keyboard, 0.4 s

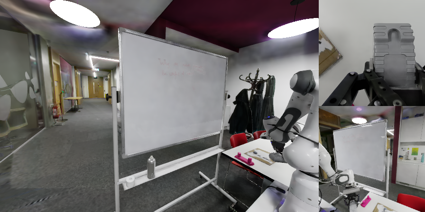R 962 482 785, 42 91 -5, -24 6 -97, 56. Camera 639, 1 14 99, 100 -4 0

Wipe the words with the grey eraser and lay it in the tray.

> a72 r63 w19 e10 j11 x40
